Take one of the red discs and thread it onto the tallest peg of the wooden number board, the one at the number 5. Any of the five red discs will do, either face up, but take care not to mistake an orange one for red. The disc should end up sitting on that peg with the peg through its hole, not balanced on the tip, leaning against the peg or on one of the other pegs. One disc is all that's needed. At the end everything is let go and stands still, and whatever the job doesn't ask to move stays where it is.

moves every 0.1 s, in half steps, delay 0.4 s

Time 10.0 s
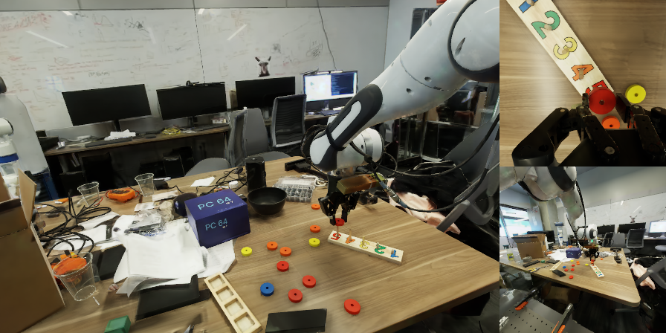C519 R562616424500600498404499471035e582492322

R497504510
R499504507
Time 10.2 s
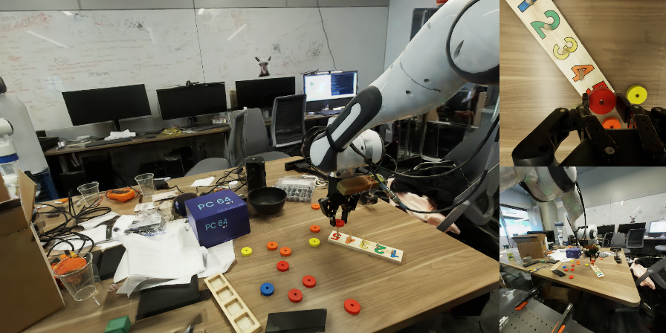C519 R562617424500600498404499471035e582493322

R499502504
hold
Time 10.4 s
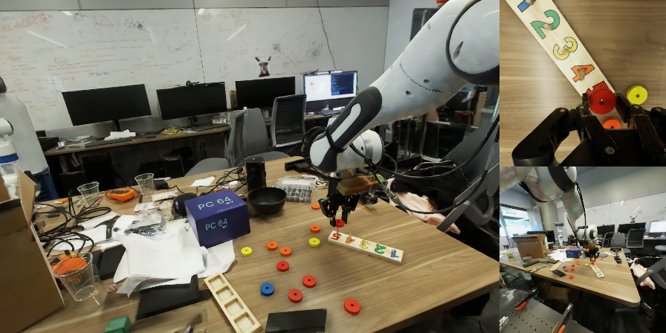C519 R562617424500600498404499471035e582493323

hold
hold
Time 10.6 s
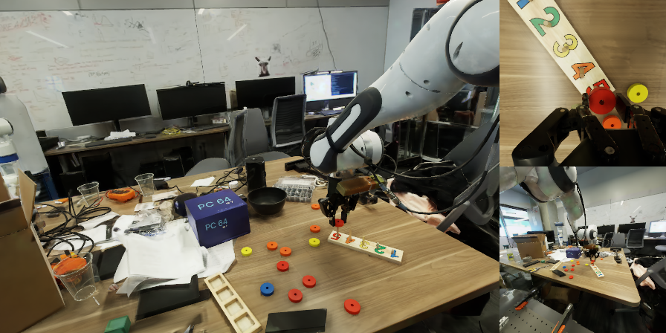C519 R562617425500600499404500471035e582493323

hold
R500500497
